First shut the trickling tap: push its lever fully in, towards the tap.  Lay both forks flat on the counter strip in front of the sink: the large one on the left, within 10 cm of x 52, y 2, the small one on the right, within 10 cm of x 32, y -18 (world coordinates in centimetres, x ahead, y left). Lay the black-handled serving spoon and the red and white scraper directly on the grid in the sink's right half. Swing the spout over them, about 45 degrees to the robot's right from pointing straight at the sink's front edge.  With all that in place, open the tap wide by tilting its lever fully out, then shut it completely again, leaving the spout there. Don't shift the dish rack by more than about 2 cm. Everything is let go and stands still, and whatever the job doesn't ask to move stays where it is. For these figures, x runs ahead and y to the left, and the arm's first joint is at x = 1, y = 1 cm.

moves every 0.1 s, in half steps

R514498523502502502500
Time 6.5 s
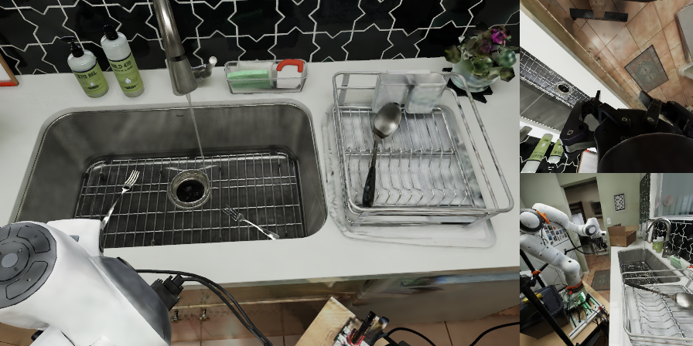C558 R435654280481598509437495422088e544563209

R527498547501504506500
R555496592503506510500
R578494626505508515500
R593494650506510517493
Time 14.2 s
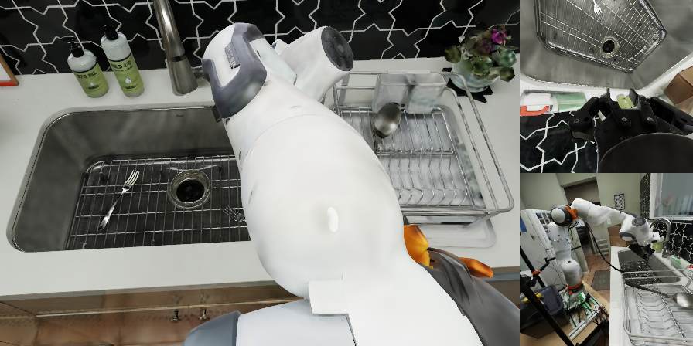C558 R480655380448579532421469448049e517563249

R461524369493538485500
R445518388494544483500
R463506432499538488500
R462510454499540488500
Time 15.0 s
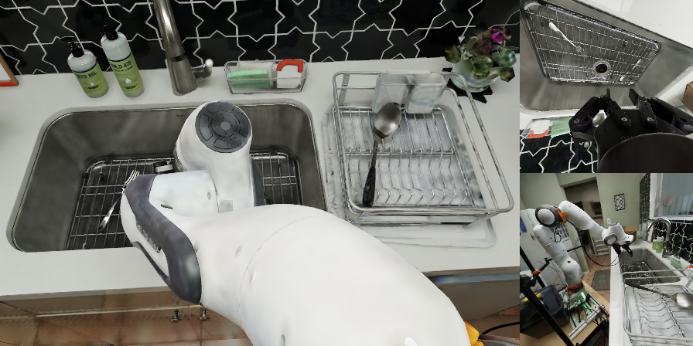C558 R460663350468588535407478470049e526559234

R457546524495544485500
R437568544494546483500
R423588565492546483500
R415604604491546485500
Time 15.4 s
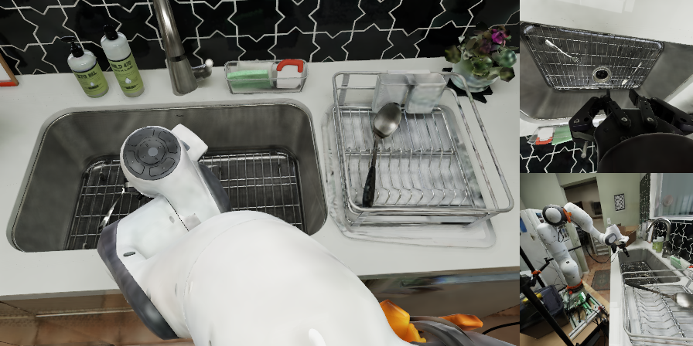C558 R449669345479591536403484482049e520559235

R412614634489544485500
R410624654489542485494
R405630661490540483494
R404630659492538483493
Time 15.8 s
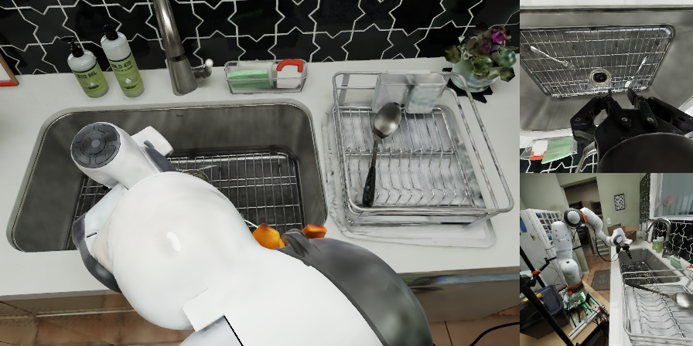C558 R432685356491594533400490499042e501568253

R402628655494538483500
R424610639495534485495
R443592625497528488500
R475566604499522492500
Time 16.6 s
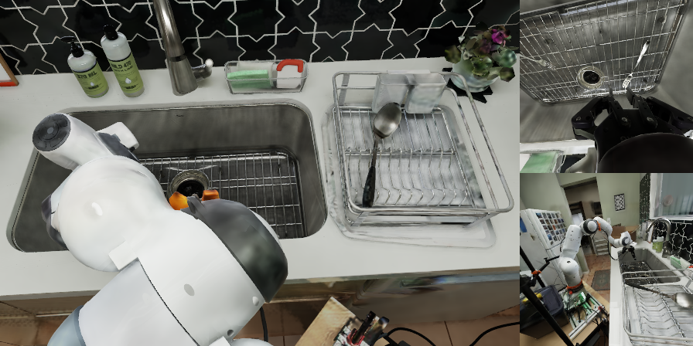C558 R416699369501595531401497510037e482584268

R525524549498514498500
R520524544498512498500
R507518535500508500500
R495508526
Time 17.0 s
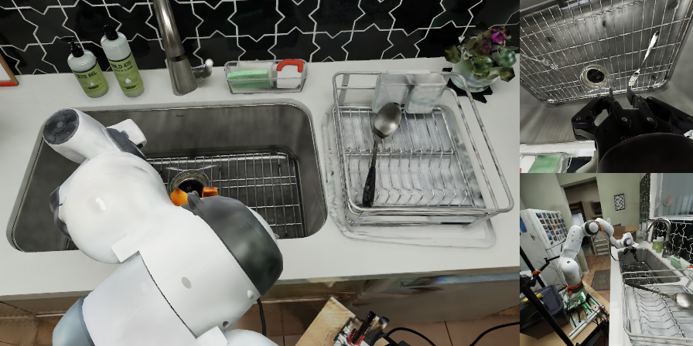C558 R420702375504595530401499516037e481588270

R491500513
R494494503
R496492498
R501494494
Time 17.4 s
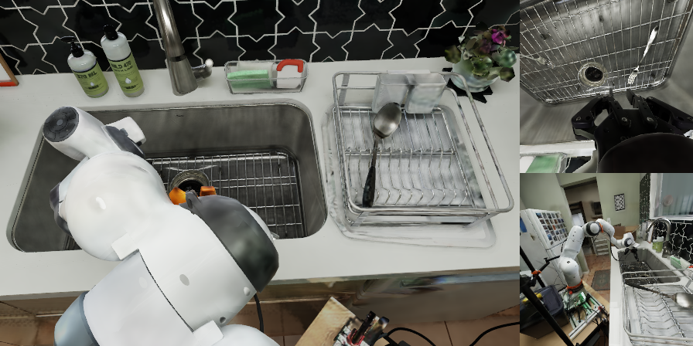C558 R419702377504595531401499517037e480589271

R501496492
R503498492
R503498492
R503498492
R503496492
R505496494
R505496494
R505496494
R505498494
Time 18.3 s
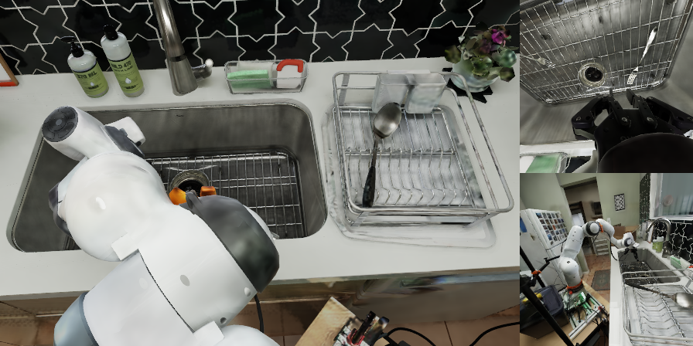C558 R419702376504595531401499517037e481589271

R504498496
hold
hold
hold
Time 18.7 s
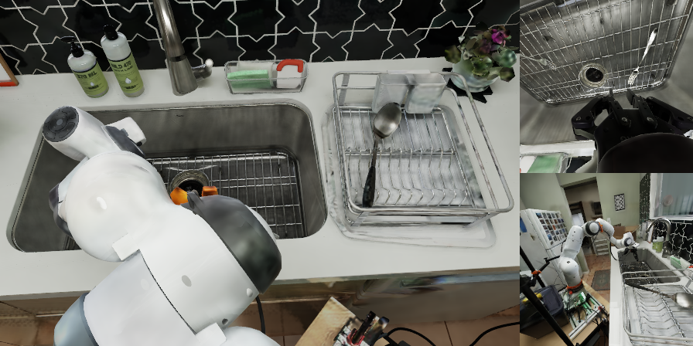C558 R419702375504595530401499517037e481588271

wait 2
R475512506498502504500
R453522511493506509500
R409542521488512517500
R374562535484516522500
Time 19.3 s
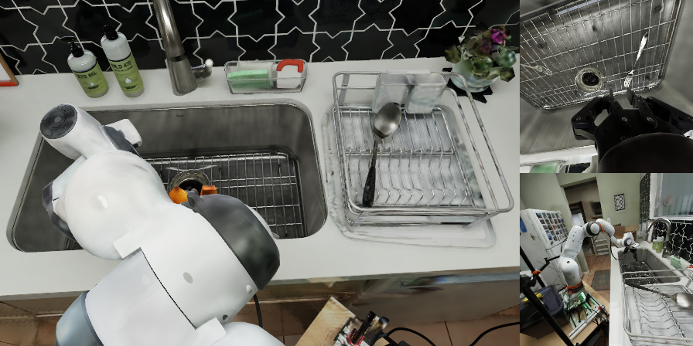C558 R413703374499597526402494521037e480591273

R352578547481520526500
R344590555481520526500
R366582555486518523500
R388570551490516519500
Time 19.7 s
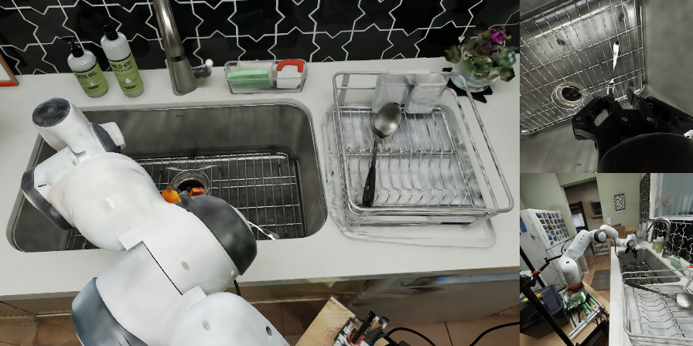C558 R395712377489598517406485529037e475606280

R426550541495512512500
R455532532497510508500
R474520523500506504500
R482514516
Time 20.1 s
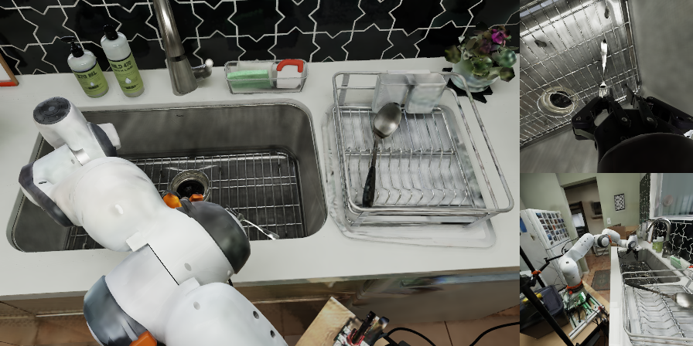C558 R389715380486598516407481532037e473615283

R487514511
R489516509
R489514509
R489508509
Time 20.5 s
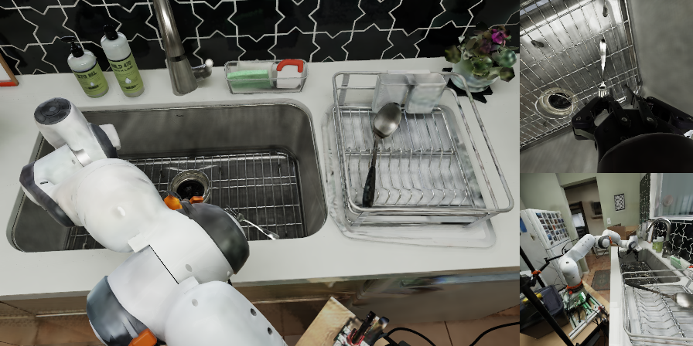C558 R388717381486598515408481533037e472618284

R491500507
R496496504
R498494500
R500494498
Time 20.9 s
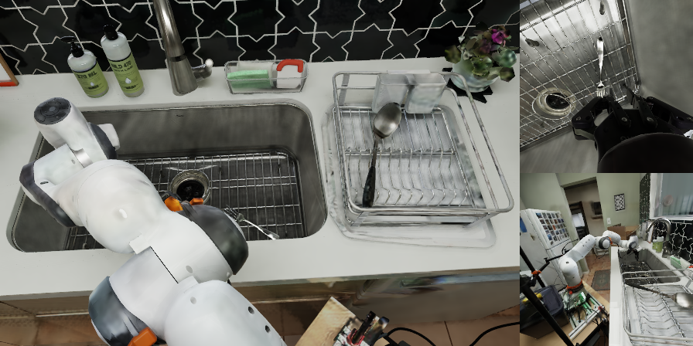C558 R387717382485598516408481534037e472620284

R502498496
R502500496
R502500496
R504500496
R504500496
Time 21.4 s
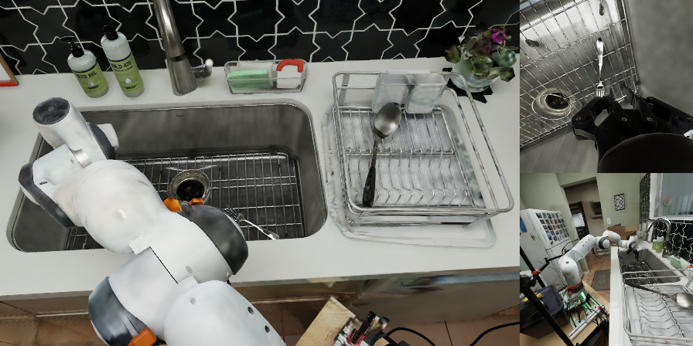C558 R387717382485598516408481533037e472620284

R504500498
R506500499
R506500499
R504500498
R502498496
R502498496
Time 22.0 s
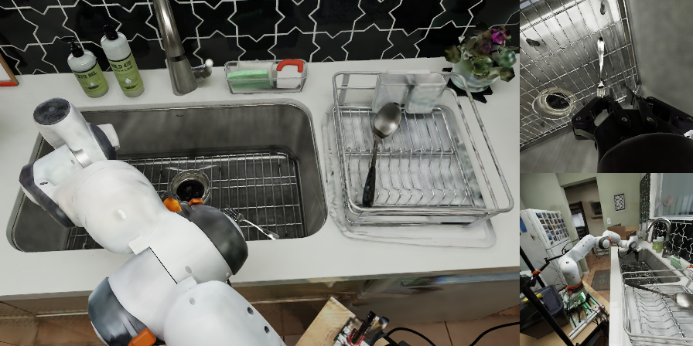C558 R387717382486598516408481533037e472620284

R500496498
R500496498
R500494500
R502496500
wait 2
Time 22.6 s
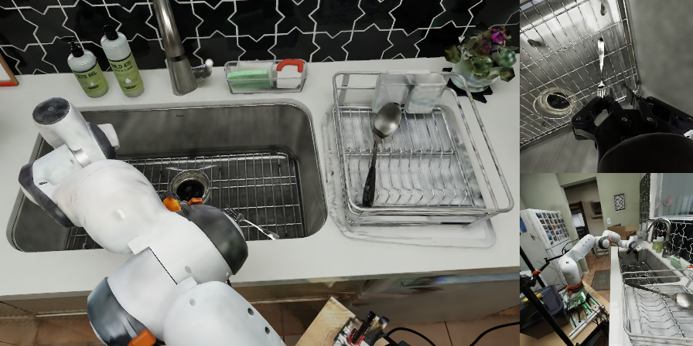C558 R387717382486598516408481534037e472620284

hold
hold
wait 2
R505528492496500498500
R512554483494500495500
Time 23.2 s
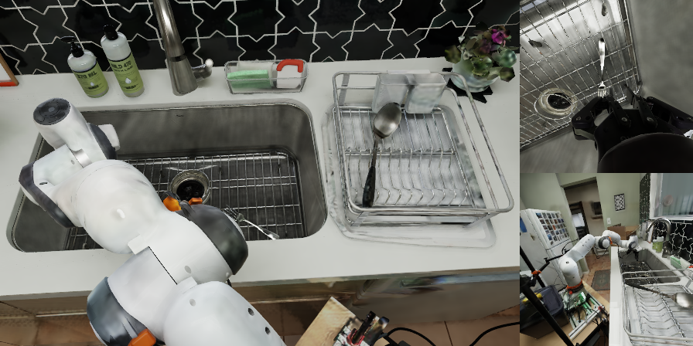C558 R388718381486598515408482534037e472620284

R519580474491500493500
R521598470491500491500
R519602472491500491495
R517600476493500491495
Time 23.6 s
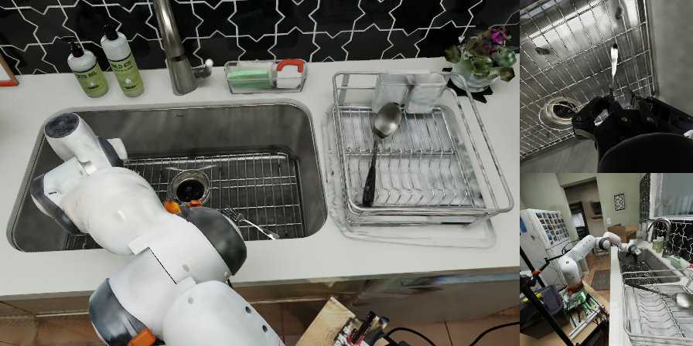C558 R392730376491599509407488535034e471622284

R512580483495500493500
R507562491
R500538500
R493522505
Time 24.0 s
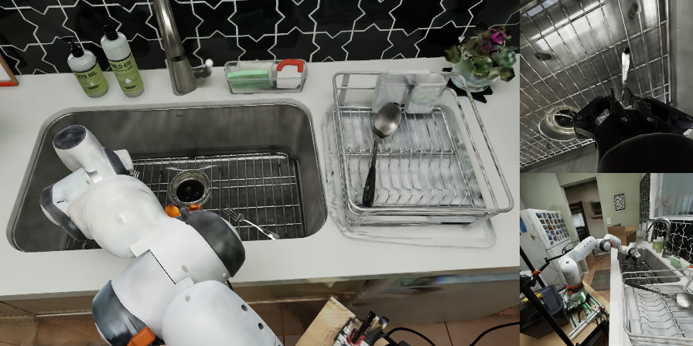C558 R395738373494600507407492535032e470626285

R491512509
R489510509
R489510509
R489510509
R491510509502500502468
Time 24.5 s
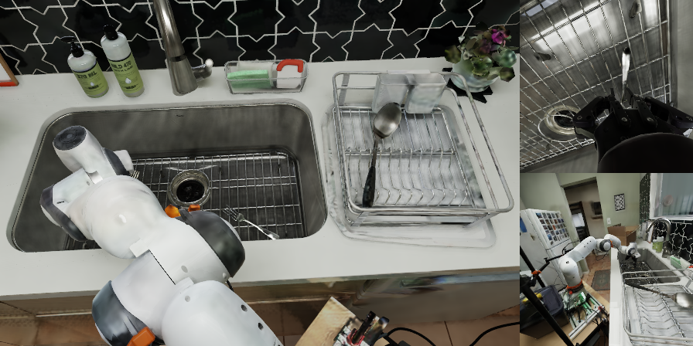C558 R394739373494600507407492535031e470626285

R491510509502500502468
R493506509500500500471
R495504506500500500481
R498504502500500500491
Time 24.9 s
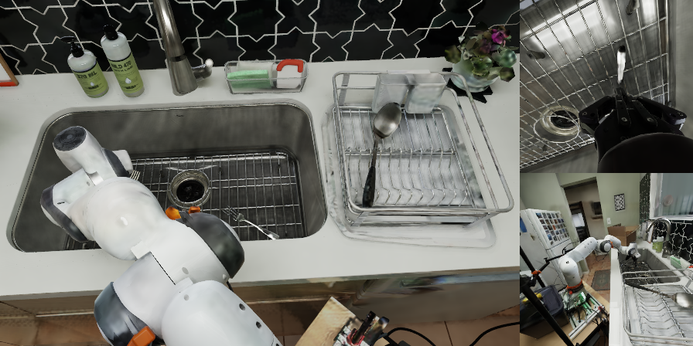C558 R393739374493599508407490535005e470628285

R502504498498500500495
R504502496
R506502497
R507502495
R507502495
R507502495
R507502495
R507502495
R507502495
R506502497
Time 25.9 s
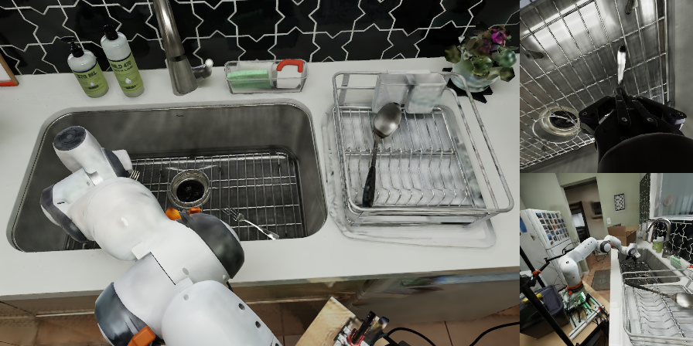C558 R393739374493599508407490535005e470629285

R506502497
R506502497
R504502496
R504502496
R504502496
R504502496
R504502496
R504502496
R504502496
R504502496
R504472496
R507444495500502498496
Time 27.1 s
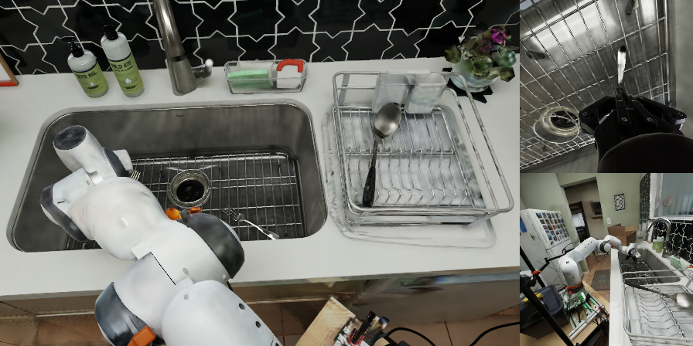C558 R393739374493599507407491535005e470629285

R512392483500514498496
R515342473502528500495
R521304454502546500495
R529284435502560500495
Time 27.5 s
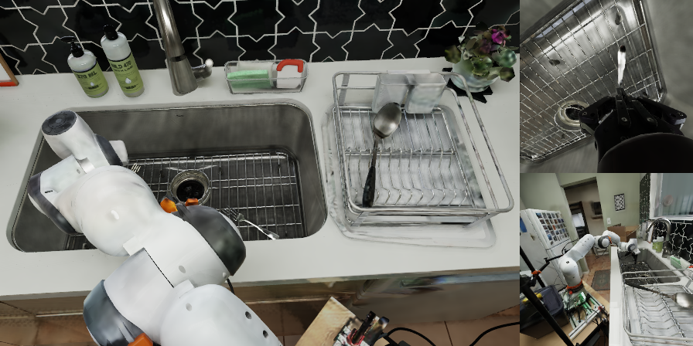C558 R395723373495600507413492548005e471616282

R538282417502568500495
R545288410502572500495
R550304403502572500495
R552316401504572502495
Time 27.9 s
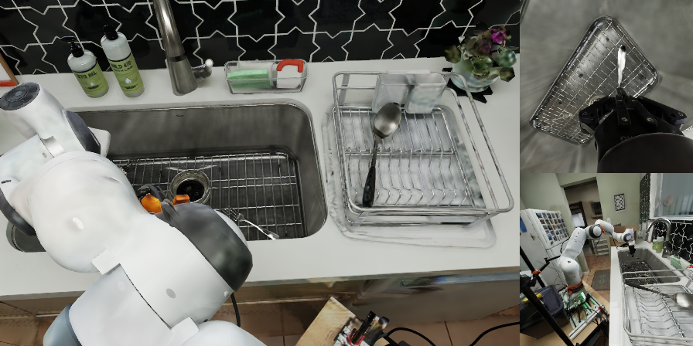C558 R400695363499600508435493576005e475593270

R556342387506568505495
R561362377505564507495
R568392360507558509495
R576414347509552509495
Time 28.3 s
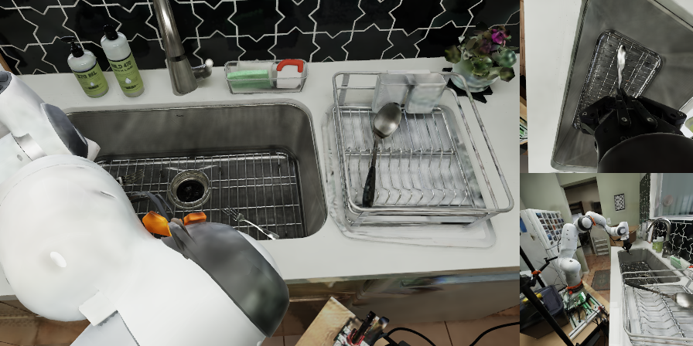C558 R408677347501600508463493593005e485577256

R581438331511548513495
R580454321515544516495
R578468327516538518495
R573476335514534518495
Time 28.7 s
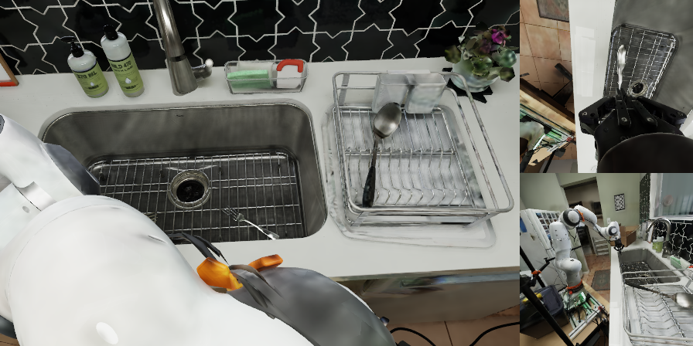C558 R420673323503599510485491598005e501564243

R555496373511524515495
R537514411507514511495
R519534450503508506495
R506548477502504500495
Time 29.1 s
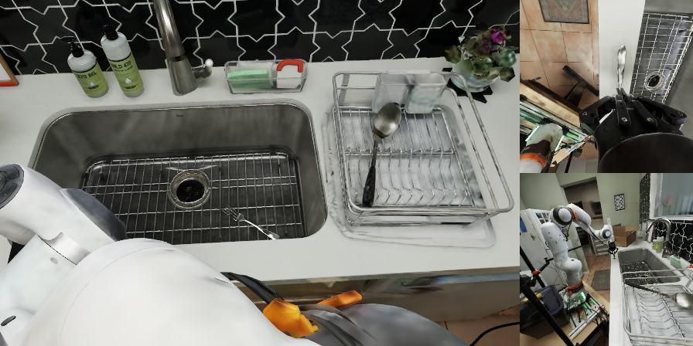C558 R429679308504600508494492600005e511560237

R493542491
R482532502504500502495
R473514507506500505495
R467500511507500507495
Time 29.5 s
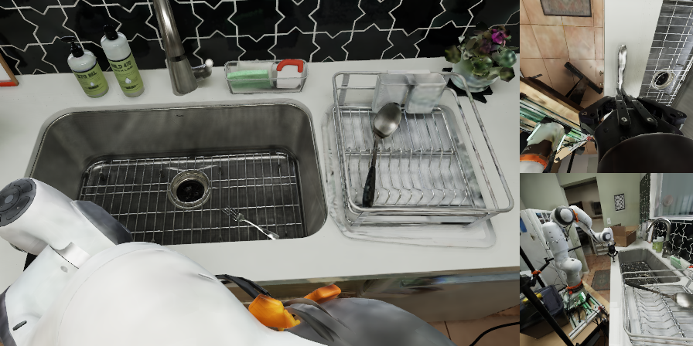C558 R432685306508600506494495600005e509561238

R467494511507500509495
R467492511507500509495
R467492511507500509495
R467492511507500509495
